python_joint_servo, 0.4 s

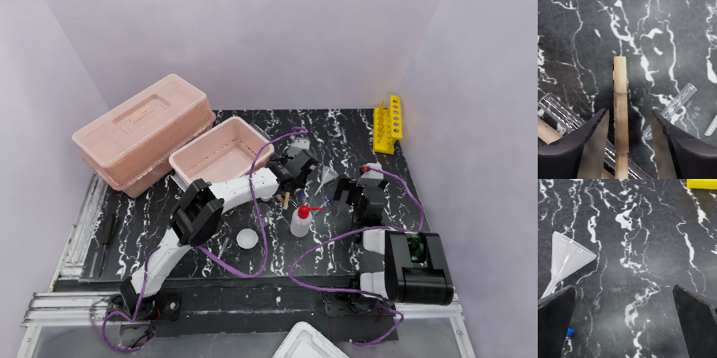R joints -4 77 14 48 2 2, 349 -336 78, 96 -11 -27, -12 -99 -2, 91. L joints -54 139 117 -28 -29 -31, 402 -140 50, 73 -17 -67, -22 -98 1, 40. Camera -153 -28 897, 54 -3 -84, -2 -100 2
right.servo_j([-0.076, 1.347, 0.237, 0.841, 0.033, 0.041])
right.gripper.move(0.091)
left.servo_j([-0.947, 2.427, 2.041, -0.481, -0.512, -0.542])
left.gripper.move(0.040)

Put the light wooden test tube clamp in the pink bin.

left.servo_j([-0.945, 2.470, 1.968, -0.405, -0.530, -0.563])
left.gripper.move(0.034)
